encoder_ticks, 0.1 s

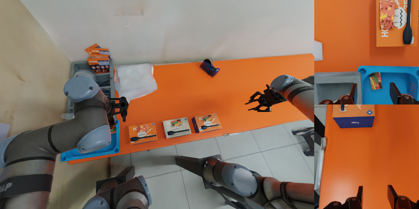R joints -126 -100 -108 -74 106 -128, 340 -626 144, 0 34 -94, 100 0 0, 41. L joints -80 -73 -124 -72 90 100, 370 235 203, 0 0 -100, -100 0 0, 53. Camera 190 88 777, 37 -15 -92, -18 -98 9
612,910,819,1207,3252,591,41,1138,1215,634,1225,3073,3184,53

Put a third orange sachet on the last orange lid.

612,910,819,1207,3252,591,40,1141,1217,635,1223,3072,3188,53
